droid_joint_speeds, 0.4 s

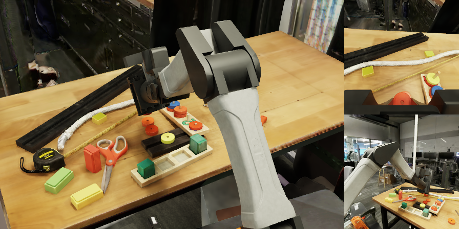R joints 4 134 86 16 -2 -6, 595 41 66, 84 9 -53, 15 -99 7, 33. Camera -289 263 669, 78 -26 -57, -32 -95 0

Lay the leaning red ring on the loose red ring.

[0.02, 0.20, 0.00, -0.02, 0.00, -0.02, 0.62]
